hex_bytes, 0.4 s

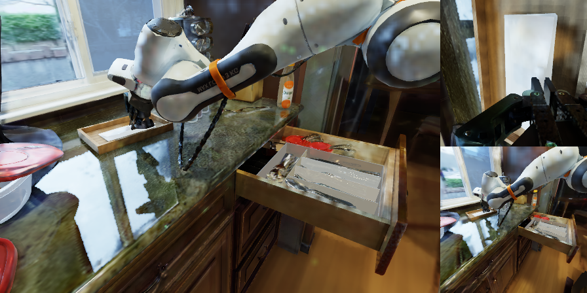R -260 283 682, -44 79 43, 56 61 -56, 9. Camera 322, 0 46 89, 100 0 0

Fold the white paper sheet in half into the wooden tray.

8088007FC800800800F89
